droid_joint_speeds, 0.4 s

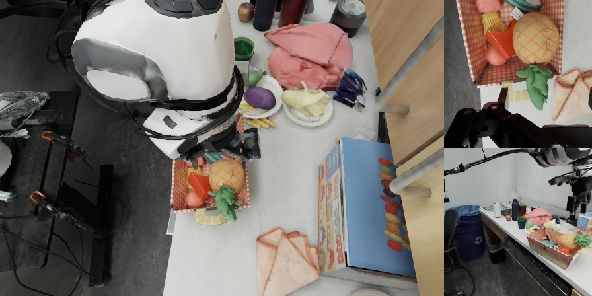R joints -7 21 -10 -86 1 115 82, 680 -186 241, 11 -6 -99, 99 -11 12, 88. Camera 654 -410 749, 6 45 -89, 100 -8 2

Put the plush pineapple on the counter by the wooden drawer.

[0.02, 0.00, -0.02, 0.01, 0.00, 0.00, 0.00, 0.00]
